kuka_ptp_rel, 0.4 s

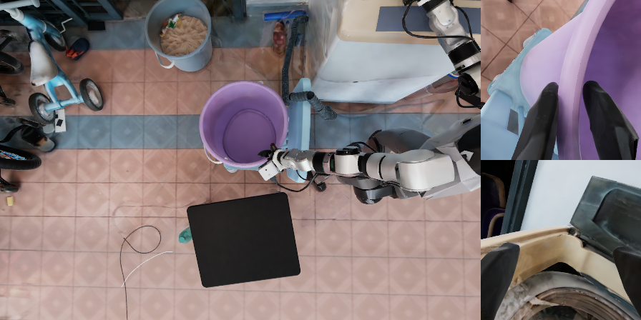R joints -49 -15 -3 36 -5 -12 1, 473 -140 907, 98 13 16, 8 -95 31, 83. L joints -33 22 78 72 -33 9 8, 189 409 603, 32 47 -82, 88 18 45, 22. Camera 138 462 1704, 7 3 -100, -42 -91 -6

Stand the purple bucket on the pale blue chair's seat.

L: PTP_REL {A1 -0.23, A2 1.58, A3 0.06, A4 4.54, A5 0.16, A6 -2.47, A7 -0.85}
L: GRIP(0.0)
